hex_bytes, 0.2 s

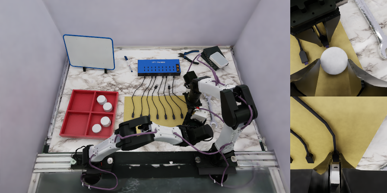R 251 940 432, -1 100 3, 99 0 13, 12. L 255 922 370, 32 42 85, 93 0 -35, 48. Camera 962, 0 87 49, 100 0 0

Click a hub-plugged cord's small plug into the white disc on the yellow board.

800800800800800800FFF7EE8107E77ED7FD80794E
